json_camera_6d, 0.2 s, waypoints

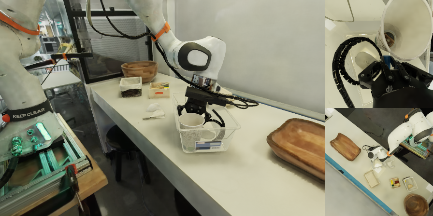R 104 88 652, -23 93 28, -96 -26 5, 28. Camera 406, -6 -89 -45
{"arm": {"position": [0.104, 0.088, 0.652], "rotation": [-0.119, 0.262, -0.958, -0.965, -0.258, 0.049], "gripper": 0.028}}

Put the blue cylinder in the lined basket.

{"arm": {"position": [0.107, 0.069, 0.646], "rotation": [-0.117, 0.263, -0.958, -0.964, -0.260, 0.046], "gripper": 0.000}}
